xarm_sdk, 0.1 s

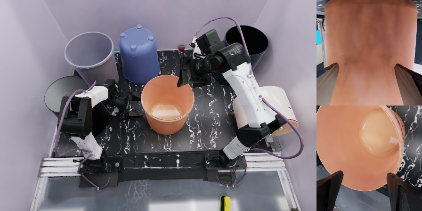R 264 -102 322, 34 42 -84, 21 -91 -37, 69. L 262 109 110, -12 -81 -57, 99 -14 -2, 87. Camera -160 20 937, 47 0 -88, -2 -100 -1
right.set_servo_cartesian([264.3, -101.7, 322.4, -156.2, -23.4, 3.1])
right.set_gripper_position(669)
left.set_servo_cartesian([262.1, 109.2, 109.5, -177.8, 55.1, 84.0])
left.set_gripper_position(841)

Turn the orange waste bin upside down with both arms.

right.set_servo_cartesian([271.9, -132.5, 313.8, -150.2, -14.1, -7.5])
right.set_gripper_position(727)
left.set_servo_cartesian([263.7, 107.3, 113.5, -178.5, 56.4, 83.3])
left.set_gripper_position(835)
